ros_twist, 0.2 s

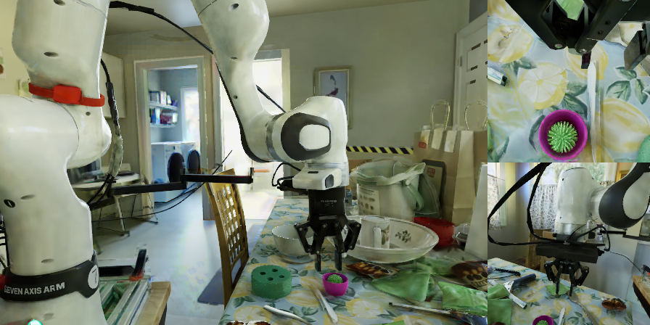R 480 122 100, 1 -1 -100, -100 -2 -1, 36. Camera 269 -479 375, 7 99 -9, 100 -7 -3

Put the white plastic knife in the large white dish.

twist: {linear: {x: -0.002, y: 0.032, z: -0.147}, angular: {x: -0.02, y: 0.01, z: -0.03}}
gripper: {position: 0.035}
